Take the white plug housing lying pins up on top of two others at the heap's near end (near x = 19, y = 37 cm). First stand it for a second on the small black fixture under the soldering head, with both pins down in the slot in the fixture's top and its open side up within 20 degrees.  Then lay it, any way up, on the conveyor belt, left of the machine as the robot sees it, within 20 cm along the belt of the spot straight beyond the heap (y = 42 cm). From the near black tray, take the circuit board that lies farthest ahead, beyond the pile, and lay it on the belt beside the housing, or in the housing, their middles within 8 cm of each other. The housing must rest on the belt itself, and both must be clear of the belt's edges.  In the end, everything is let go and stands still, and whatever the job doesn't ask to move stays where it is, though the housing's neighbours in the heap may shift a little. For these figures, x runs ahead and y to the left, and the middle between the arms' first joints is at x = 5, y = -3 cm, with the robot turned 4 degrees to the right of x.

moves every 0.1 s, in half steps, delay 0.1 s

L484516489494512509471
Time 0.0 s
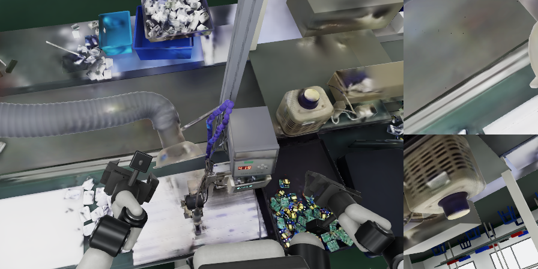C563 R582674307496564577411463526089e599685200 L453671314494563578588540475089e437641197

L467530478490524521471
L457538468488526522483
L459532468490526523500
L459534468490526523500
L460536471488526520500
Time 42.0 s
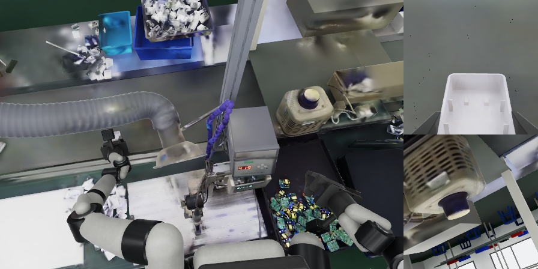C563 R582674307496564577411463526089e599685200 L405756379475547585596501528037e427675278

L504516515
L508518512
L510514512500500500490
L508512514
L506514513e521506522
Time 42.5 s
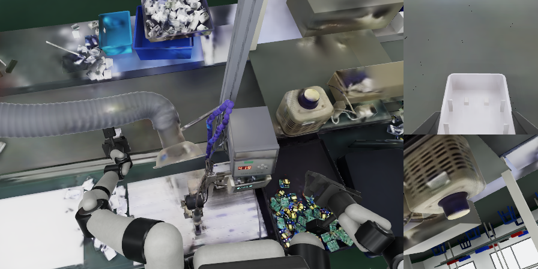C563 R582674307496564577411463526089e599685200 L404758382474546585596501529037e430678282

L507510509e517500519
L509502508
L510490512
L508490510
L505496505
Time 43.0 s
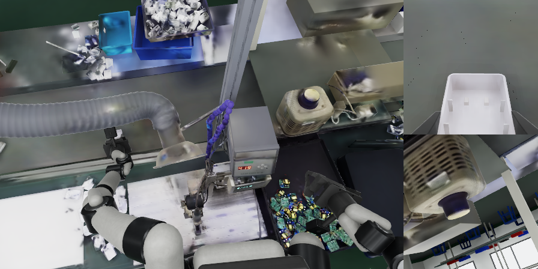C563 R582674307496564577411463526089e599685200 L404761382474547584596502529037e432679284

L503496505
L506496503
L506498503
L504498503
hold
L500508500
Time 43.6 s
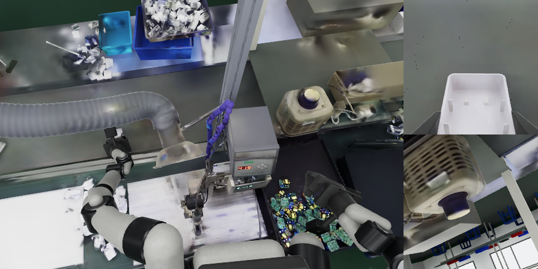C563 R582674307496564577411463526089e599685200 L405760383474547584596501529037e432679284

L500512500
L502512500
L500514498
L498518498
L500516498
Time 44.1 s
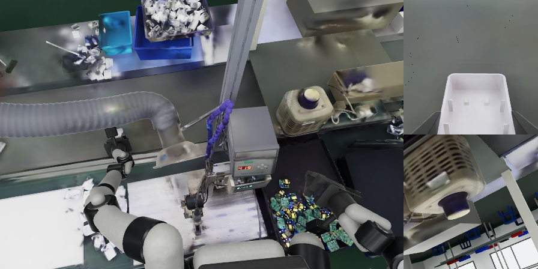C563 R582674307496564577411463526089e599685200 L405762384474547585596501529037e433680285

L502514498
L502514498
L500514498
L501516496e514504511
L502518498e518506513
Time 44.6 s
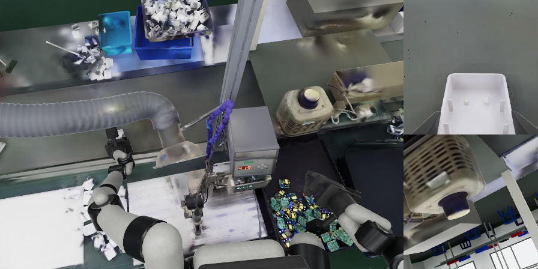C563 R582674307496564577411463526089e599685200 L405764384474546585596501529037e435682286

L500500500
L500500500500500500490
hold
L496504497
L499504496500500502528
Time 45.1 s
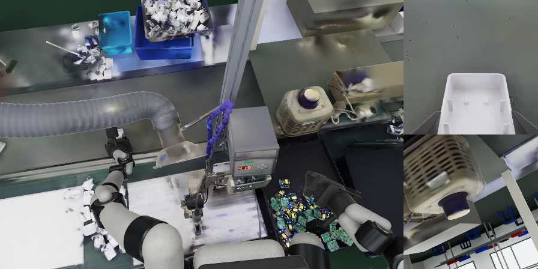C563 R582674307496564577411463526089e599685200 L405764385474545585596501529037e437682287

L499504496498500500528
L498504498498500500525
L496504497500500502506
L498504498
L502504498
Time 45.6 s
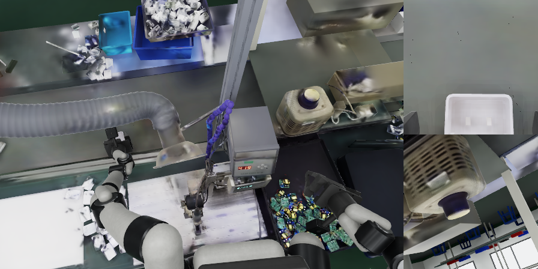C563 R582674307496564577411463526089e599685200 L404764384474545585596501529063e437682287

hold
L505488493
L505476485
L502462468500502500500
L489444458502502502500
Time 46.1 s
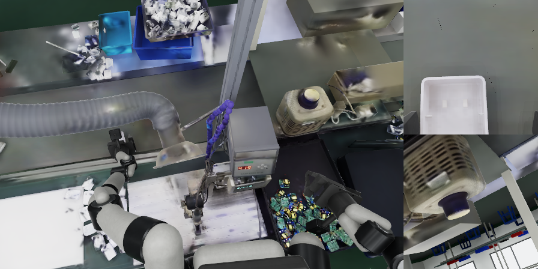C563 R582674307496564577411463526089e599685200 L409764382477546586597500526063e434680285

L489436445502506502500
L494434440500510502500
L486456461
L478474488
L488492500
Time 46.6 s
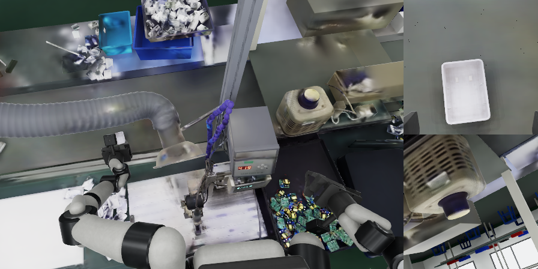C563 R582674307496564577411463526089e599685200 L410753371483547587598501519063e425667275

L494496501
L494496501
L496496499
L496496499
L496498499
hold
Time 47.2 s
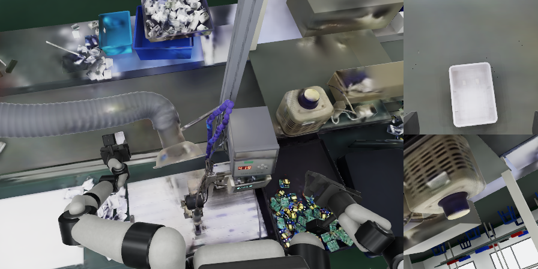C563 R582674307496564577411463526089e599685200 L409752371482546587598501520063e425666275

R511518506493510507469
R522536514485522516469
R529548517480528521481
R534546516480530519500e505448485
R532546516479528517500e511440486
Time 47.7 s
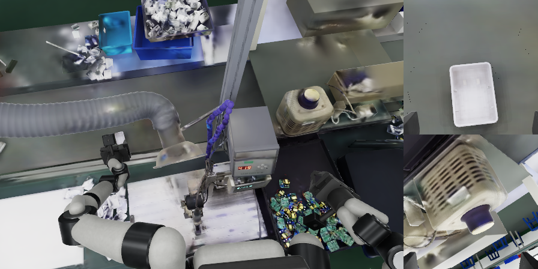C563 R586680310499571571420457542056e599682199 L409752371482546587598501520063e425666275

R528548515479526519500
R526548517480526519500
R530548515479528519500
R526546515479528519500e524436512
R526544515481528517500e526424515
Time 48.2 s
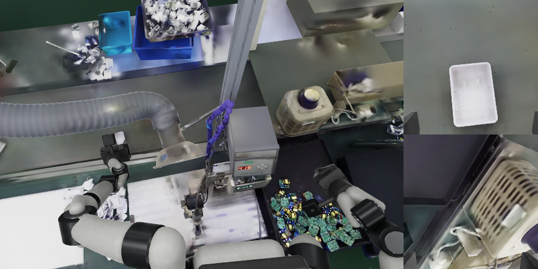C563 R593691314501582558441454566056e603671200 L409752371482546587598501520063e425666275

R516546515480524519500
R514550515479526519500
R511546516480526519500
R507542517483526517500e528402551
R505540519481526517500e523388565
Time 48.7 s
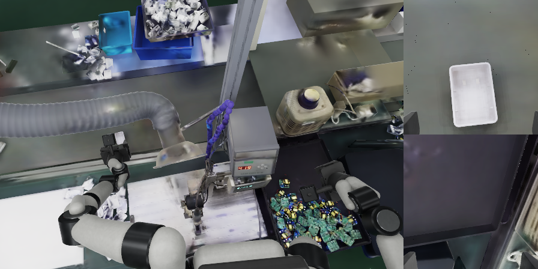C563 R596703318498590544467458585056e610654207 L409752371482546587598501520063e425666275

R500548514479524517500
R494552511479526517500
R493548515479526517500
R489546516479526517500
R489546516481526517500
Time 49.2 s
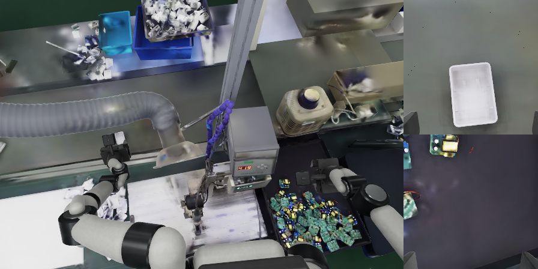C563 R595713323490595529494470595056e614633225 L409752371482546587598501520063e425666275

R485546516481526517500
R487548516479526517500
R487546514481524515500e511496575
R490540510483520513500e512506557
R493542495484518511500
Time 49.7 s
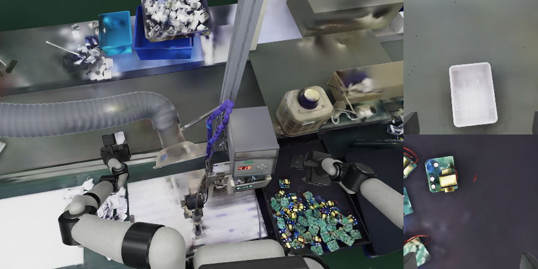C563 R591722329481596519518485597056e616625246 L409752371482546587598501520063e425666275

R496534487486512508500
R501514508495508503500
R498510512497510506500
R497516506495510505500
R499516504493508503500
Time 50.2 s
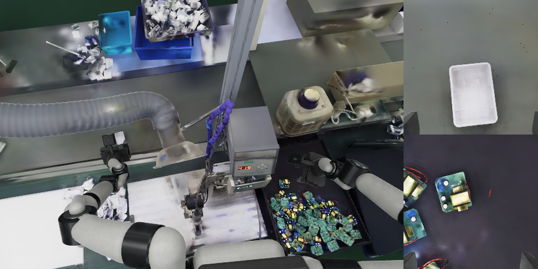C563 R589728328475596513528495596056e617626252 L409752371482546587598501520063e425666275

R501510506495508503500
R501510506497508504500
R501512504495508503500
R499510506496506501500
R501504506
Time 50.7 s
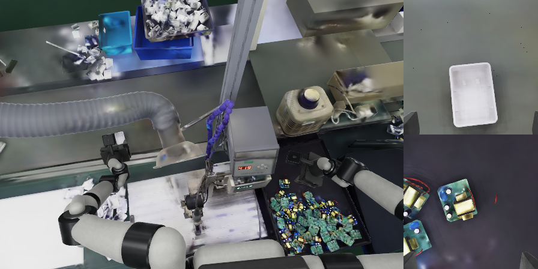C563 R588730329472595510534500594056e617627256 L409752371482546587598501520063e425666275

R504502503
R506502501
R506502503
R506502503
R504500503
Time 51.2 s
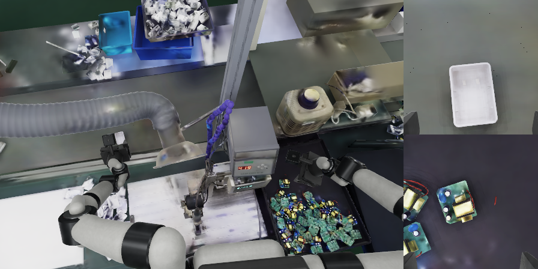C563 R588731329472596510534500594056e617627257 L409752371482546587598501520063e425666275

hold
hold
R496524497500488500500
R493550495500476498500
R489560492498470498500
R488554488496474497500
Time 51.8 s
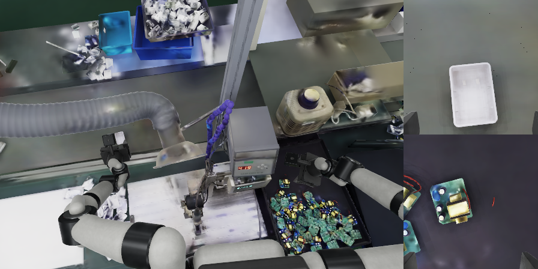C563 R588737329473596508526499597056e617628261 L409752371482546587598501520063e425666275

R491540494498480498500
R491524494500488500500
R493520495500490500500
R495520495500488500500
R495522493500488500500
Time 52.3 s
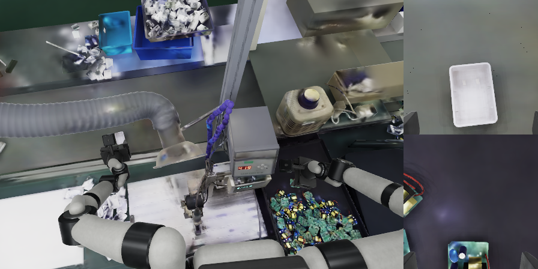C563 R587744329474597504514500599056e616631268 L409752371482546587598501520063e425666275

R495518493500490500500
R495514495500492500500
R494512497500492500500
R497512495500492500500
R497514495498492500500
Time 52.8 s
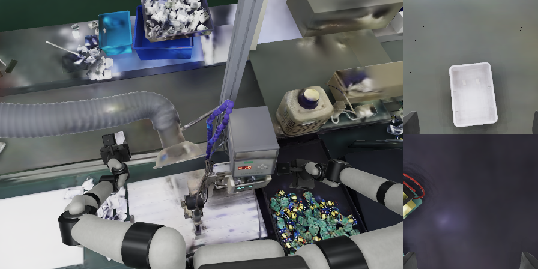C563 R586748328475597503507499600056e616633271 L409752371482546587598501520063e425666275

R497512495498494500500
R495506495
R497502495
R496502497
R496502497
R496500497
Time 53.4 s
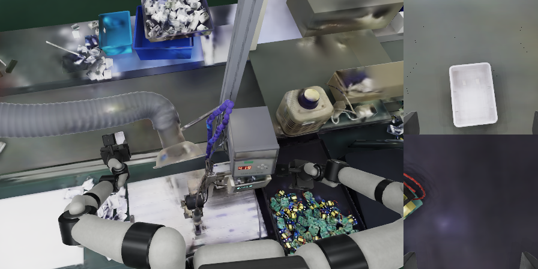C563 R586750328476597501505500600056e616633272 L409752371482546587598501520063e425666275

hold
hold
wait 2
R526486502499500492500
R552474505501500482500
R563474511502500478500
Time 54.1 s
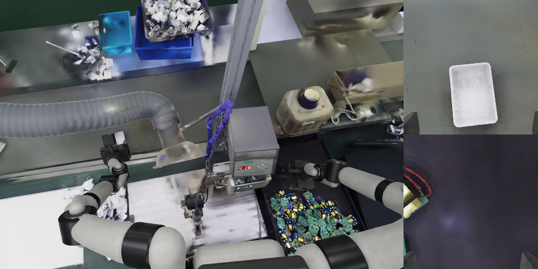C563 R588749328478598500503500600056e615633272 L409752371482546587598501520063e425666275

R557482510499502480500
R548490504499502484500
R530496501500502490500
R524498502499502492500
R528500503498502489500
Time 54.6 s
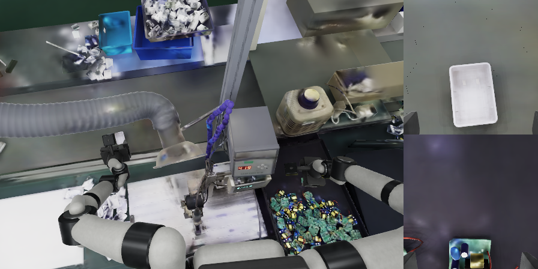C563 R598745329490600501503499600056e615630269 L409752371482546587598501520063e425666275

R532500503498502489500
R524500504499502492500
R518500503499502494500
R516500503499500494500
R516498501499500494500
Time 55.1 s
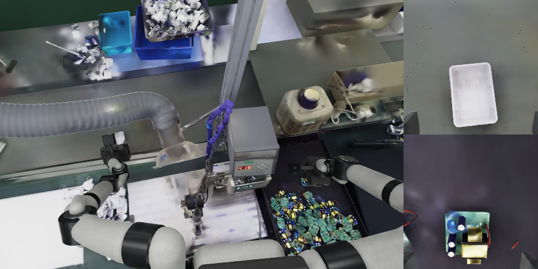C563 R603746330496600500504500600056e615630269 L409752371482546587598501520063e425666275

R516500501499502494500
R516500503499502494500
R514500502
R508500499
R506500499
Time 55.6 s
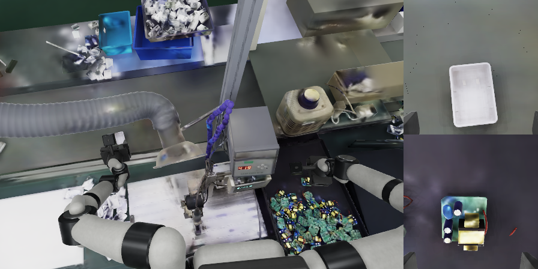C563 R606746330499600500503500600056e615630270 L409752371482546587598501520063e425666275

R504500499
R504500499
R504500499
R504500499
hold
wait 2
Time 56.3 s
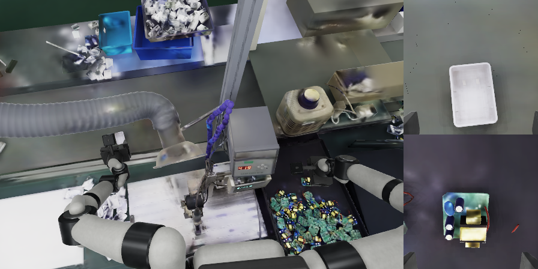C563 R606746330500600500504500600056e615630270 L409752371482546587598501520063e425666275

hold
R500516500500502498491
R500530498500506498491
R496528497502504500494
R496522497502504502500
R498520502
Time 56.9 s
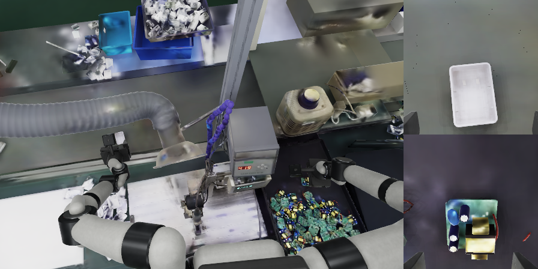C563 R607750329501600500506500600047e615632272 L409752371482546587598501520063e425666275

R498520502502504502500
R496518499
R497510504
R495510505
R495510505
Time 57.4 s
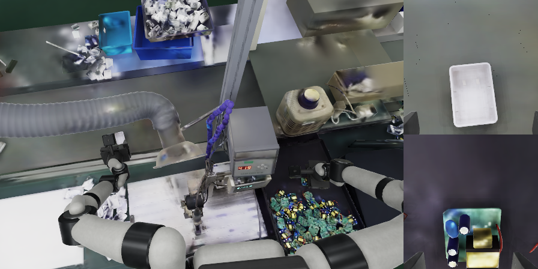C563 R607754329501600500507500600047e615634274 L409752371482546587598501520063e425666275

R495512503
R497512504
R497508504
R495504503502502500460
R495500505502502500460
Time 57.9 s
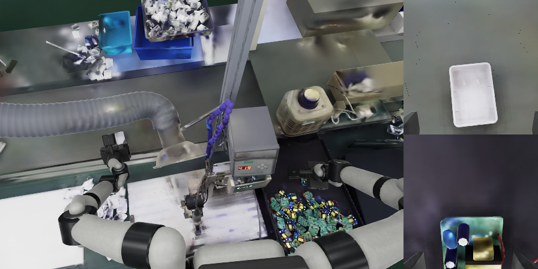C563 R608756329501600500508500600041e615635276 L409752371482546587598501520063e425666275

R495500503502502502466
R493500503502500502472
R493500503502500502472
R496500501500500502472
R496500501
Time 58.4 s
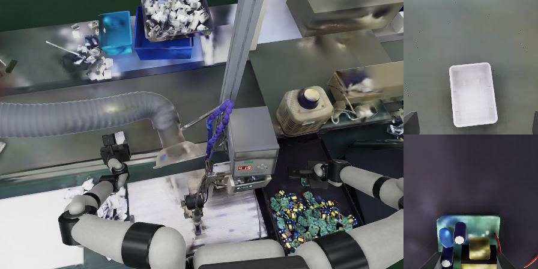C563 R608756329501600500508500600028e615635276 L409752371482546587598501520063e425666275

hold
hold
hold
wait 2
R502466500502500502490 L500474464502506488505
R508430501 L502448427504510476505
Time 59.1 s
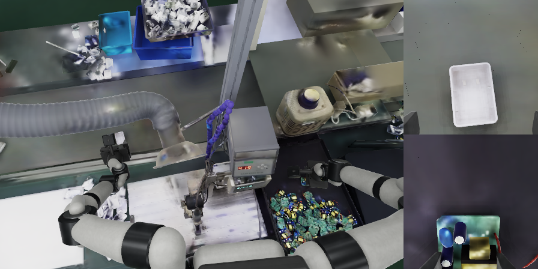C563 R607755329501600500508500600028e615635274 L410752370484546587598499519064e424665273

R508394503505500507490 L486428404504512474500
R500384500507498509490 L474426402506510479500
R496382497506498511490 L486424406506510477500
R494384497506498511490 L495428410505512472500
R490382496506498511490 L497426412505512472500
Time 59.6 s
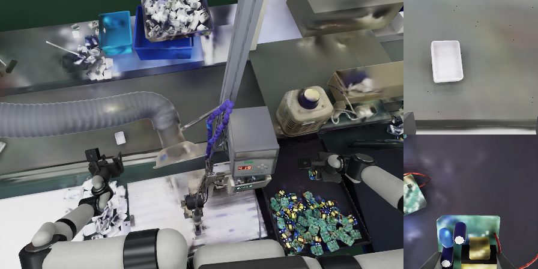C563 R607731329492600501508499600028e616626257 L411736349505544590597475507067e419647254

R486378498508498512490 L499424413505512472500
R482376499508498514490 L506424418505514472500
R481378495508500514490 L507422422505514470500
R477382494508498514490 L513420425505514468500
R475382494507498516490 L517418428505514468500
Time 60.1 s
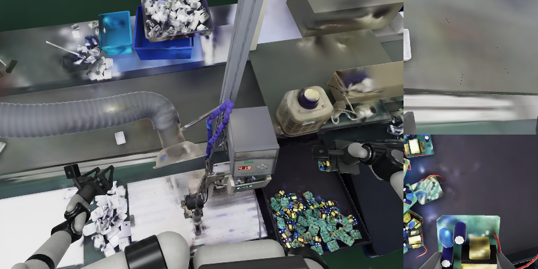C563 R603701327481598505507496600028e615625238 L414718329528536589587451493067e423632234

R471384493507496517490 L522416431505514468500
R469386493507494517490 L524414433505514468500
R465388492507494519490 L524416433506514466500
R465388492508494522490 L523416435508514467500
R465388494508494524490 L525416437508514467500
